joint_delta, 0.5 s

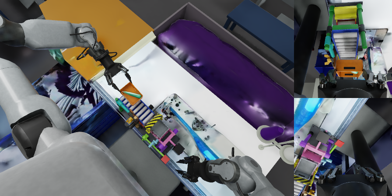R joints 68 37 -121 125 -140 3 47, 236 -114 240, -26 38 -89, -80 -60 -2, 29. L joints 88 11 -21 -96 127 29 -61, 314 298 245, -1 -79 -62, 100 -2 1, 68. Camera 137 -34 1086, 24 25 -94, 73 -69 0

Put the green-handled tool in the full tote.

R500500500500500500500501 L503433498513548489504459
